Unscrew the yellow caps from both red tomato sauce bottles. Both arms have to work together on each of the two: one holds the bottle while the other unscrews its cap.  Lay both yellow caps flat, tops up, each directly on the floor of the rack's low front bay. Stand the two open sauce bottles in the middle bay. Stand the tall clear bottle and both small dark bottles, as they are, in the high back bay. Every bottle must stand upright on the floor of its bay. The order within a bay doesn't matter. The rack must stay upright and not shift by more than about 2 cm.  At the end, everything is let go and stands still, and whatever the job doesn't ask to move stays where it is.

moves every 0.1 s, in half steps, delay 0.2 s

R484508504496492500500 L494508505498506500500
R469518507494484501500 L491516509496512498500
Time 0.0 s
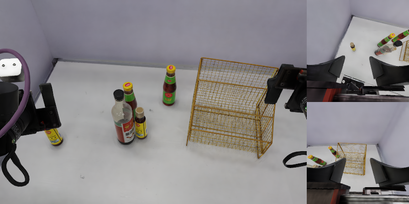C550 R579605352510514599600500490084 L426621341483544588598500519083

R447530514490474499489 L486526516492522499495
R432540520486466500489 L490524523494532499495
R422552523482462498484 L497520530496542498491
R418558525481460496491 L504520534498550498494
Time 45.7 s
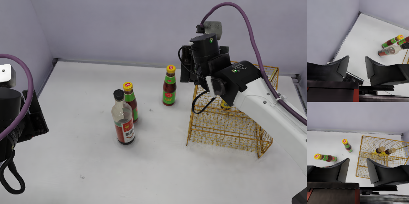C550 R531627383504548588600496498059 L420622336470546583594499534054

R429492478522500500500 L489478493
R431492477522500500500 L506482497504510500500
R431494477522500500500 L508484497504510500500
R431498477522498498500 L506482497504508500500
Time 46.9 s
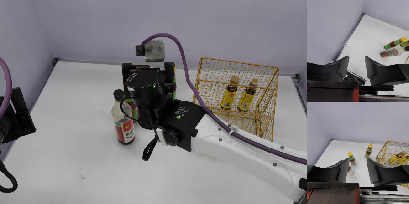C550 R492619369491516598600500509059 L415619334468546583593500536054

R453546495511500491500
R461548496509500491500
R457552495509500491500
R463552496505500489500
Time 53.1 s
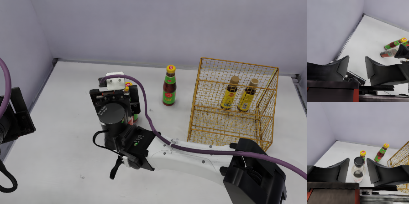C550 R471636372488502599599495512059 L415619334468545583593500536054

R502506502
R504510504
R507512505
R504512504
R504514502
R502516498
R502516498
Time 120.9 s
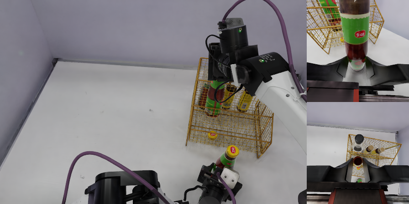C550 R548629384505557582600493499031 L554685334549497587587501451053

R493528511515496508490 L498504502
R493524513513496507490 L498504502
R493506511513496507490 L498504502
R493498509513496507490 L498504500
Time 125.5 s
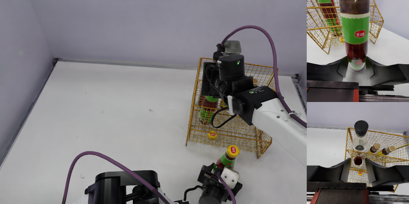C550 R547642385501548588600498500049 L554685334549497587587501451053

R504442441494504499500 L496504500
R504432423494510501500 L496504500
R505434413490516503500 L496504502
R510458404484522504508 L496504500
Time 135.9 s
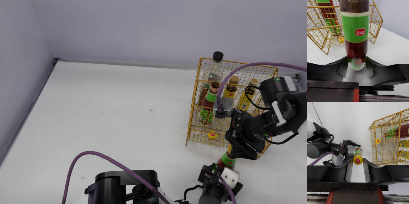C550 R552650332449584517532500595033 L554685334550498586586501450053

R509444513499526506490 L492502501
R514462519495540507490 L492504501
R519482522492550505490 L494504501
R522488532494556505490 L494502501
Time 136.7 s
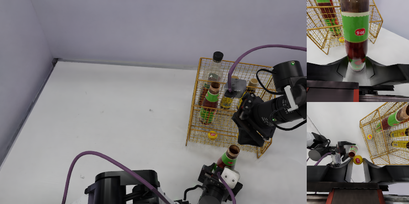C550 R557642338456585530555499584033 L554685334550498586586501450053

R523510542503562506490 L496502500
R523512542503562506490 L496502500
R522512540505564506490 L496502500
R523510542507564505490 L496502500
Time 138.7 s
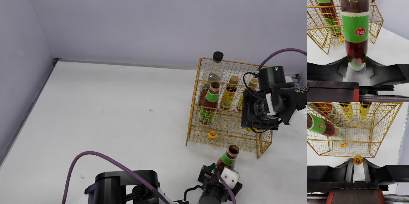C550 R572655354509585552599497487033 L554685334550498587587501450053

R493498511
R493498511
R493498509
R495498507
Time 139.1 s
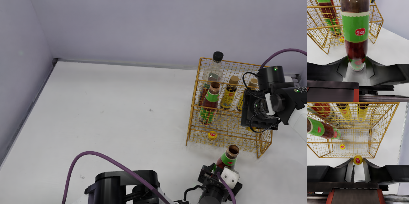C550 R572655355510584553599498484033 L554685334550498587587501450053

R496500504
hold
hold
hold
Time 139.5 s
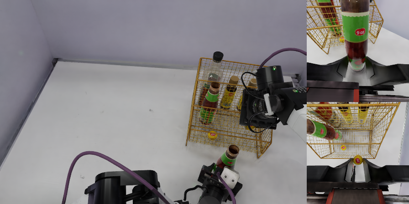C550 R571654356510583554599498484033 L554685334550498587587501450053

hold
R499518506
R497534512
R496558521
R497570525
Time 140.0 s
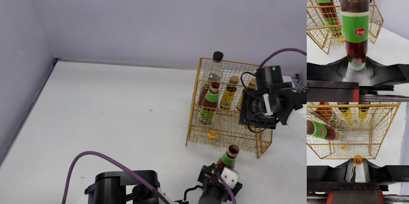C550 R571655356511583554599498483033 L554685334550498587587501450053

R499570526
R499558528
R501544528508500501490
R501522524508500501490
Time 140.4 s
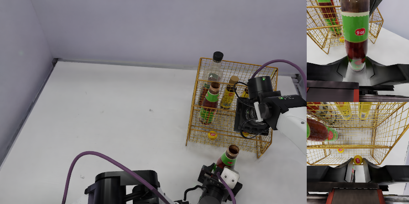C550 R571667357511585551599497484033 L554685334550498587587501450053

R502518520506500501490
R502516516
R503520510
R503522506
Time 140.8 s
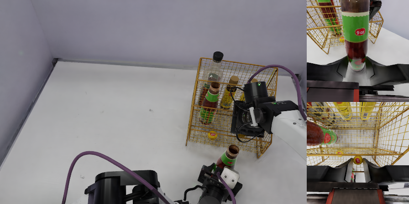C550 R570673360511584553599498483033 L554685334550498587587501450053

R503518506
R503516508
R503516506
R503516506
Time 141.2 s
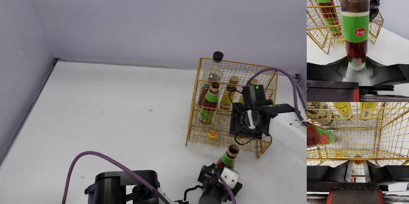C550 R570676361511584553599498483033 L554685334550498587587501450053

R502512502
R504508500
R504506498
R504504496
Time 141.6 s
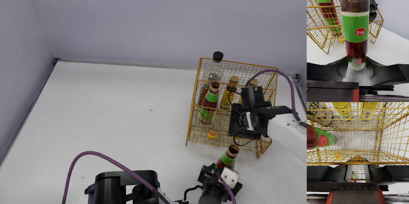C550 R570678362510583554599498483033 L554685334550498587587501450053

R504506496
R504504496
R504504496
R504504496
R504504496
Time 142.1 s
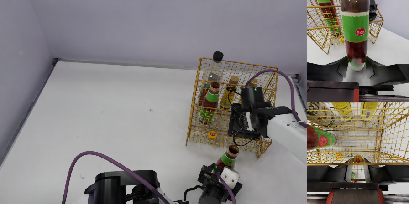C550 R570678362510583555599499483033 L554685334550498587587501450053

R502504496
R500504496
R498502496
R498502496
R500502496
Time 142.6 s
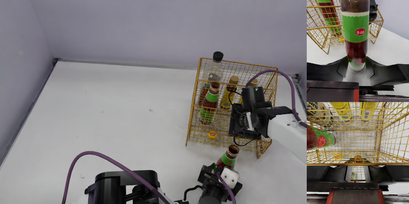C550 R571678362511583554599499483033 L554685334550498587587501450053

R500502496
R500502496
R500502496
R500502496
R500502496
R500502496
R500502496
R500502496
R500502496
R500502496
R500502496
R500502496498500500514 L498502500500500500531
R500502496498500500512 L498502500500500500531
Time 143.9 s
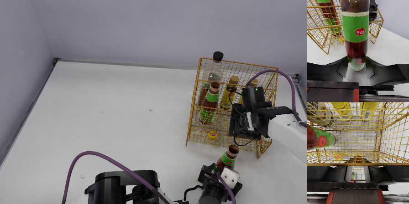C550 R571678362510583554599499483033 L554685334550498587587501450053

R500502496500500500511 L498502500500500500530
L512476503501500488500
L519464504502502482500
L519464504502502482500
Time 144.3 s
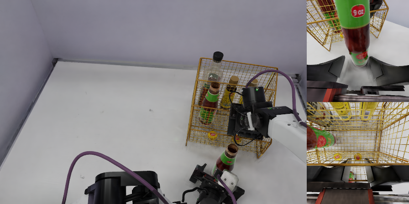C550 R571678362510583554599499483044 L551690333549503587587508451083

L519464504502502482500
R500488496 L509460487502502482500
R500472496 L497460472500502486500
R499454492 L478460450501500490500
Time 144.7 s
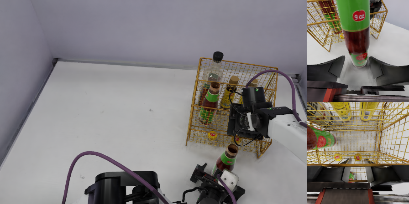C550 R571678362510583555599499483044 L552689333549501587587506451083

R499434490 L465458433
R498412486 L446444433499496494500
R495394489 L438432444497494494500
R491386487508500499500 L422430470495488494500
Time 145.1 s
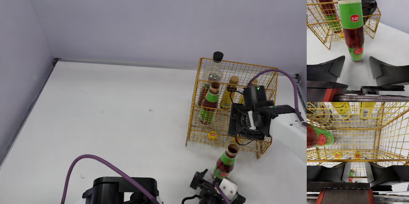C550 R571676360511585552599498483044 L550687326551500586586505449083

R485378488514498500500 L414436489494484497500
R478386486520496500505 L406452504492482501500
R478396484524498499505 L402462509490482505500
R476406485528498499508 L403470513489482507500
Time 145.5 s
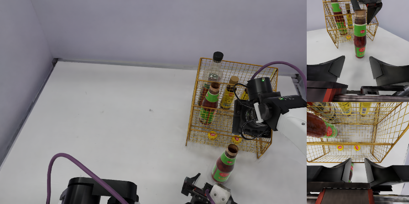C550 R570665354510587549599497485044 L541676320548499588588502452083

R476410486530498499505 L403470515489482507500
R476414486532500499507 L401474517487482507500
R476420485532500499505 L398482521487482509500
R476428481532500499506 L396486523487482511500
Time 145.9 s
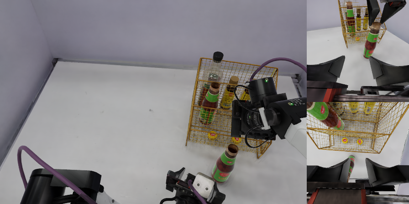C550 R566656347507584553600497492053 L529667321542502591591499458083

R477436476532502500500 L394490526487480513500
R477444474530502501500 L391494530488478515500
R477446472530502501500 L389496530490478517500
R477450472532502502500 L385498531490478517500
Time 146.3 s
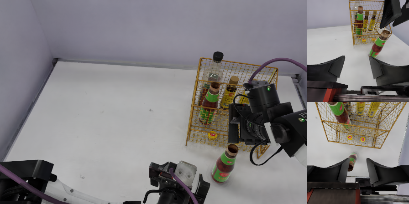C550 R561649340504579561600497498059 L518660323537507593593496463083

R477456470532502502500 L384500529490478517500
R487462487528506503500 L408510522492482517500
R489468491529508505500 L414510522492484517500
R492474497527510505500 L422510519494484515500
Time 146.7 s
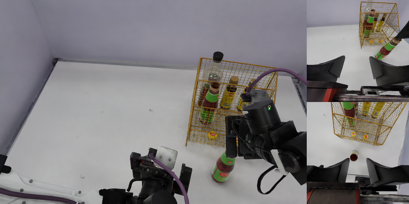C550 R556646331500574568600496505059 L506654326530513595596496471083

R489478493527508505500 L422502521493484513500
R489470505525508507500 L439498515495488507500
R493468511525510509500 L447498514495488507500
R495470513525510509500 L457498511494490505500
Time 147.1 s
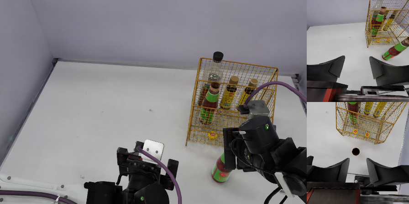C550 R555647326499570571599494508059 L497653329524517596597500476083

R491476511523508510500 L459496511496490504500
R489472513523508512500 L463490510496492502500
R490468517523510512500 L467488510496492500500
R488466519523510512500 L469490509496492500500
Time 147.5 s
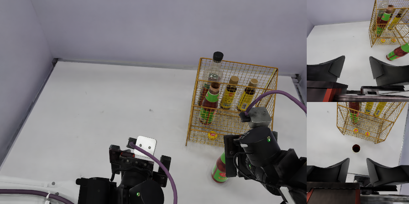C550 R555648323498568573599493509059 L492653330520519596598502479083

R488468519523510512500 L471490509496492500500
R488468519524510514500 L471494507496494500500
R490466521524510514500 L475494507496494500500
R491462525524510514500 L481496506
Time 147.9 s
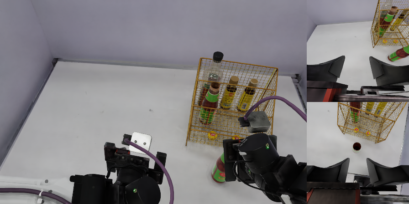C550 R554649321498567574599492510059 L489651331518520596598502481083

R489460527522510514500 L484498504
R489460529522510514500 L486500504
R489460527520510514500 L488498503
R489460527520510514500 L488498503
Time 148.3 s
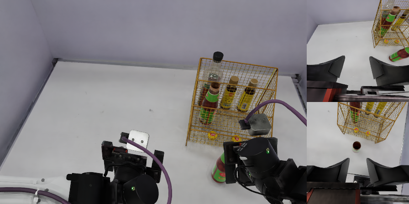C550 R555650321498566575599492510059 L488651331517521596598502482083

R488464523517508512500 L490498503
R490468519515506510500 L494498503
R491474513511504509500
R495480509507502505500
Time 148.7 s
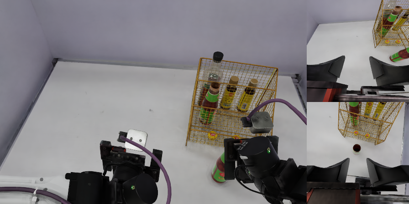C550 R554648323499562578600494506059 L487651331516522596599502483083

R496486504
R498490500
hold
hold
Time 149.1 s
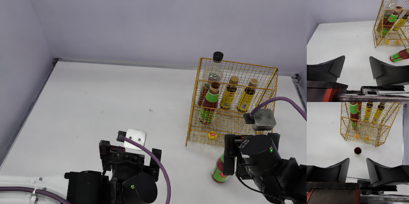C550 R553645324498559581600497504059 L487651331516522596599502484083

R502504498
R502504498
R502504498
R500504498
R500504498
R502504498
R502504498
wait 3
R499510510
R498516520
R497526530
R494536537
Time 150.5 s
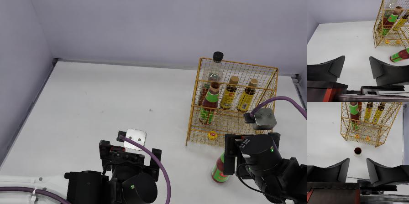C550 R553645324498559581600497504059 L487651331516522596599502484083

R490542535
R489538531
R489530527
R490528523
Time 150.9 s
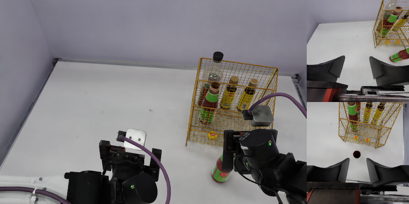C550 R554648329499559581600497503059 L487651331516522596599501484083

R492528521
R494528521
R494528521
R494526517
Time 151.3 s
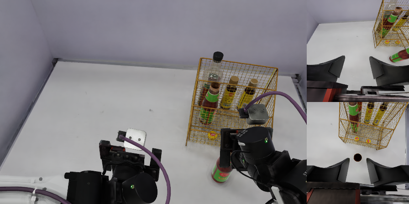C550 R553650331498559581600497504059 L487651331516522596599501484083

R495524513
R497520508
R499516506
R498516504
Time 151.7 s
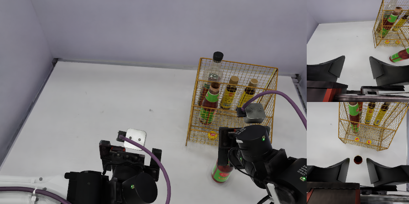C550 R553651333498559581600497504059 L487651331516522596599501484083

R498518502
R498516502
R498510502
hold
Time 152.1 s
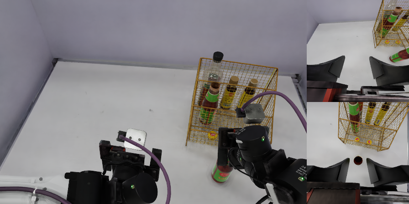C550 R553653334498559581600497505059 L487651331516522596599501484083

hold
hold
hold
hold
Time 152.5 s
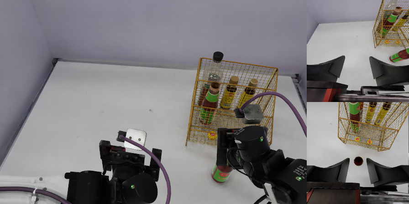C550 R552653334497559581600497505059 L487651331516522596599501484083

R502500498500500500460
R502500498500500500460
R502500498500500500460
R502500498500500500470
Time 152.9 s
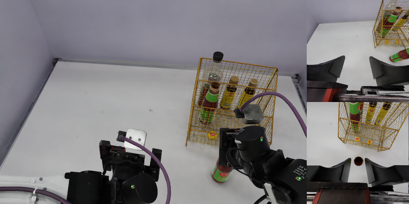C550 R552654334497559581600497505039 L487651331516522596599501483083

R502500498500500500470
R502502498498500500470
R500492500
R500482500
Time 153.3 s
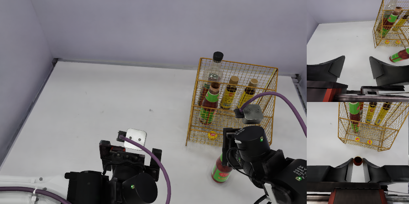C550 R552654334497559581600497505031 L487651331516522596599501483083

R500468498
R500456498
R502440502
R503424506
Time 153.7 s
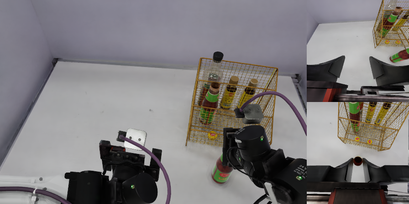C550 R553654334498560580600497505031 L487651331516522596599501483083

R504404514509502505490
R502388520515502506490
R503368528519502508490
R505358532519502508490
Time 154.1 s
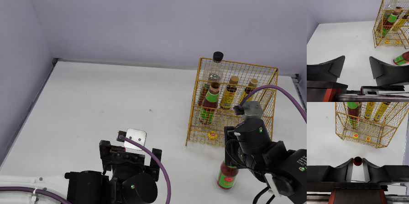C550 R554651332500567575600494506031 L487651331516522596599501483083

R512348533517502508490
R516342534517502506490
R522338540515502504490
R525340546511500505490
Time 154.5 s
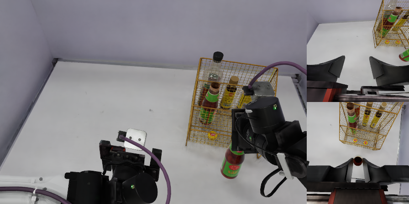C550 R556636335500566575600495504031 L487651331516522596599501483083

R528360551511500505490
R526382555510498503490
R522412554512498503490
R516428551514496502490
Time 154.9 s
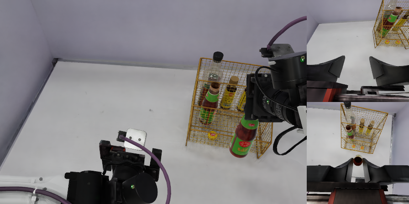C550 R560618344502566575600496500031 L487651331516522596599501483083

R511434549519496504490
R506436536521496504490
R504430534525496505490
R502430534525496505490
